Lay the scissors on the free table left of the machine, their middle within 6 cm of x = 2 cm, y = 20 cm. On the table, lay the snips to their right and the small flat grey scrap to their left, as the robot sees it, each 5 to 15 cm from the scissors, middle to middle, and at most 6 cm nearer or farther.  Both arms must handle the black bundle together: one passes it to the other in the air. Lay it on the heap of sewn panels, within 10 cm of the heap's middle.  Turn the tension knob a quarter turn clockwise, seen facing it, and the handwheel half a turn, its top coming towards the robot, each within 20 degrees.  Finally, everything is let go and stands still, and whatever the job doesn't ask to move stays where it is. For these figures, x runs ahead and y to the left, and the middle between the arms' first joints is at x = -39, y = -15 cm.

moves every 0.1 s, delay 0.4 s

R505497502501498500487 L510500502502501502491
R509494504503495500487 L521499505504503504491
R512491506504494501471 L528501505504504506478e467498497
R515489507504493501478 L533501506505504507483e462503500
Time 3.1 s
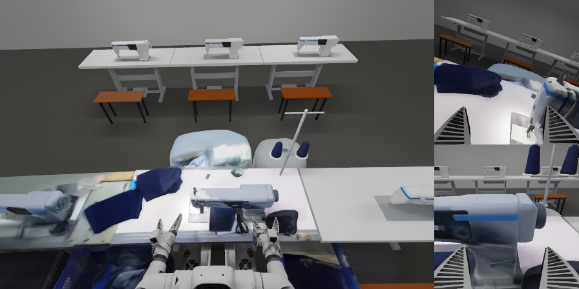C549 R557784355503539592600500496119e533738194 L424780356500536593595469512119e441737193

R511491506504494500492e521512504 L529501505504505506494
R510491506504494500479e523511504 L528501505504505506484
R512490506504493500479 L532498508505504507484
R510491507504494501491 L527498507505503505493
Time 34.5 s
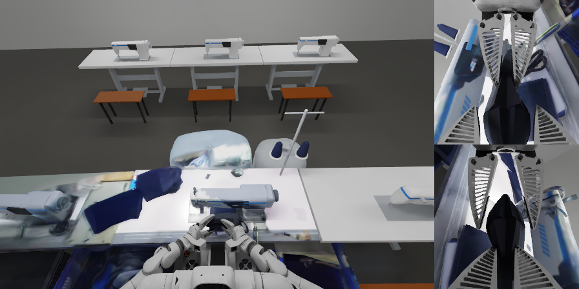C549 R496797353443547567501418557023e606742236 L486797353565544562500581442087e369737244

L502497500500501500460
L502497499500500499460
L502497499500500499460
L502498499500500499460
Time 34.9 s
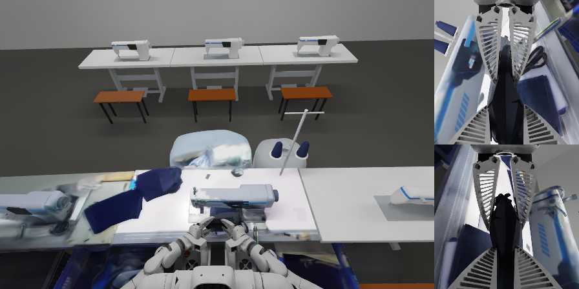C549 R496797353443546568501418557024e606742236 L486798355564544563499582443049e369738245

L502498499
L502498499
L502498499
L502498499
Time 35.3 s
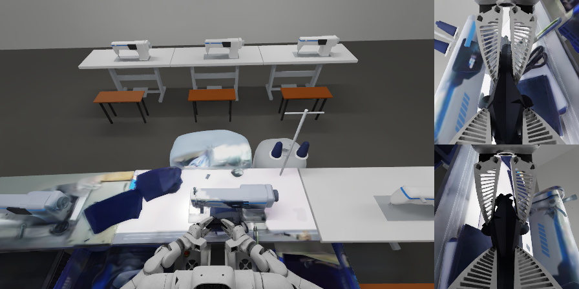C549 R496797353443546568501418557024e606742236 L485798355564544563500582442047e369738245

L502498499
L502498499
L502498499
L502498499
L502498499
L502498499
L502498499
L502498499
L503498499
L503498499
L502497499
L502497499
L502497499
R500500500500500500540 L502497499
R500500500500500500540 L502498499
R500501499500500500540 L503498499500501500461
R500501499500500500533 L501500500500500500482
R500501500500500500524 L499501501500500501483
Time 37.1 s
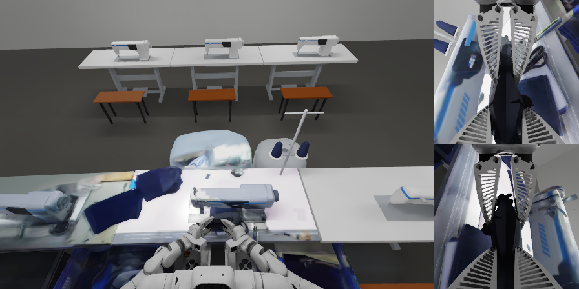C549 R497797353443546568501418557029e606742236 L485798355564544563500582442042e369738245

R500500500500500500511 L498501501500500501483
L498501502
L498501501
L498501501
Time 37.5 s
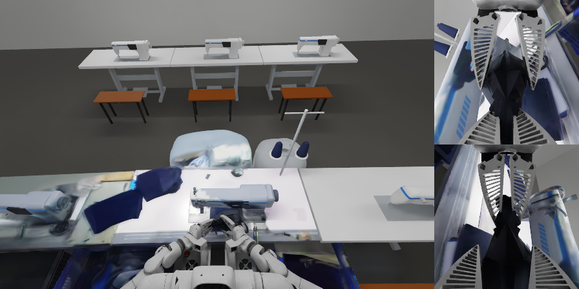C549 R497797353443546568501418557083e606742236 L487797354565544562500582442017e369738245

hold
hold
hold
hold
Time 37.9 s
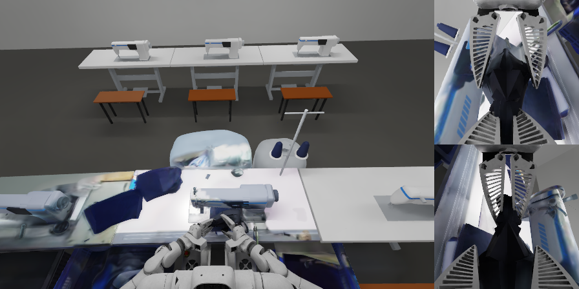C549 R497797353443546568501418557089e606742236 L486797354565544562500582443017e369738245

hold
R509496494 L488500496
R518492488 L477499493
R529499480498502500500 L468505489
R532500477496503501500 L466505488
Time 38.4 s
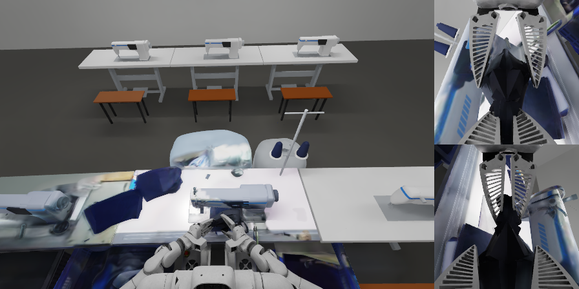C549 R497797353443546568501418557089e606742236 L486797355565544562499582443017e369738245

R522503473495502502500 L476503485498500499486
R519505482494506505494 L474502488496500499486
R520504490495510507494 L469500493496500499487
R518503495496510507500 L473502493496501499490
